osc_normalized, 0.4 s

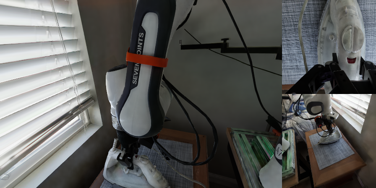R 431 -3 104, -1 -1 -100, 5 100 -1, 35. Camera 263 318 516, 32 -86 -39, -94 -32 -6

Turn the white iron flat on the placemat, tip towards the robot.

[0.002, 0.001, -0.021, -0.010, -0.003, 0.002, 1.00]
